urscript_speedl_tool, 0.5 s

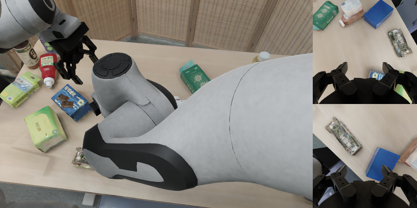R -78 636 283, -1 100 1, 76 0 65, 85. L -223 601 515, 37 91 -17, -46 3 -89, 85. Camera 812, 0 84 55, 100 0 0

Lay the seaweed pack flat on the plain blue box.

speedl(in_tool([0.120, -0.103, 0.099, 0.00, 0.01, -1.07]), a=5) # right
rq_move(0) # right
speedl(in_tool([0.000, -0.001, 0.001, 0.00, 0.00, 0.00]), a=5) # left
rq_move(0) # left
